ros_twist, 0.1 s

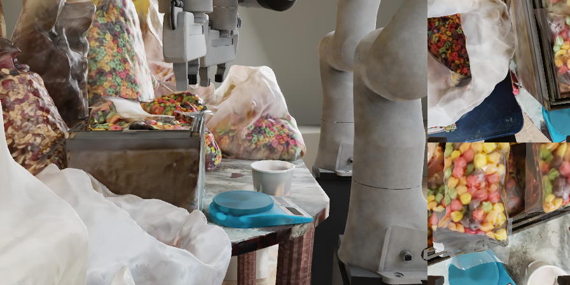R 326 22 290, 8 -4 -100, -23 -97 2, 76. L 332 310 312, -2 -1 -100, -1 -100 1, 78. Camera 184 1150 386, 12 -97 -21, -99 -12 0

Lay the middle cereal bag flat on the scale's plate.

right_twist: {linear: {x: 0.065, y: 0.009, z: -0.006}, angular: {x: 0.03, y: -0.04, z: -0.07}}
right_gripper: {position: 0.078}
left_twist: {linear: {x: 0.000, y: 0.000, z: 0.000}, angular: {x: 0.00, y: 0.00, z: 0.00}}
left_gripper: {position: 0.078}
